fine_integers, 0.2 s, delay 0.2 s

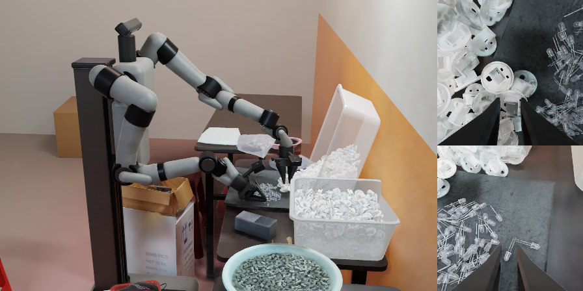R 475 -107 31, 79 14 -59, 16 -99 -2, 14. L 563 23 44, 5 -21 -98, -96 -29 1, 20. Camera 471 -1757 830, -9 94 -34, 100 9 0
47534,-10726,3063,-27154,-2089,-13696,1391,56312,2348,4447,24103,-17766,2518,1982

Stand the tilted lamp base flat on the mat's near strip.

47218,-10599,2282,-27171,-2097,-13635,821,56202,2406,3925,24128,-17788,2363,1574
